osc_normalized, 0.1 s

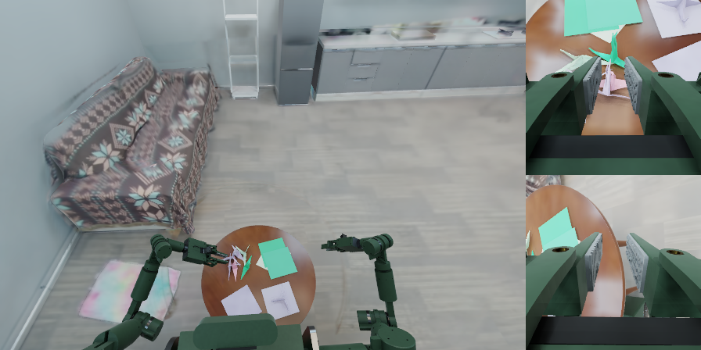R 513 -407 127, 37 44 -82, -8 -86 -50, 25. L 476 108 137, 7 -70 -71, -100 -7 -3, 24. Camera -62 -45 1274, 69 -4 -72, -6 -100 0

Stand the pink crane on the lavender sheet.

[0.000, 0.000, 0.000, 0.000, 0.000, 0.000, 0.39, 0.003, -0.007, -0.026, 0.000, 0.000, 0.000, 0.40]
